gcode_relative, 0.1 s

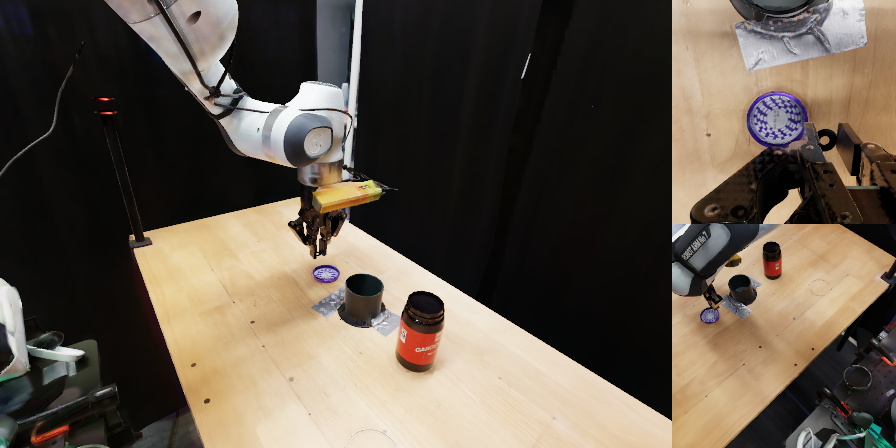R 627 232 94, 0 2 -100, -100 -2 0, 18. Camera 307 -316 487, 49 74 -46, 84 -54 4

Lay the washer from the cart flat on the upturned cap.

G91 G1 X3.3 Y1.7 Z-8.7 A0.0 B0.2 C-0.1 S0.4
